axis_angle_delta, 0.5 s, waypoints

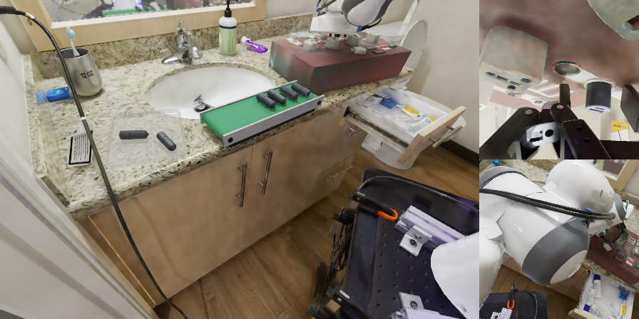R 678 405 108, 70 -10 -70, 3 99 -12, 46. Camera -309 314 354, 65 30 -70, 45 -89 4

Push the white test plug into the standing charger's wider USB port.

position: -0.2 0.3 0.3; rotation: -0.03 0.09 1.00 0.5
